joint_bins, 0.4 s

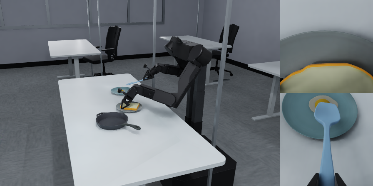R joints 40 15 -20 -140 -14 -17 57, 201 -371 127, 69 -32 -65, -33 -94 11, 16. L joints 33 1 -55 77 23 23 -65, 477 -83 21, 46 -27 -85, -50 -87 0, 89. Camera 971 1696 796, -31 -89 -34, -94 33 0

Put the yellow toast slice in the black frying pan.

128 128 128 128 128 128 128 0 131 128 129 132 128 129 123 213
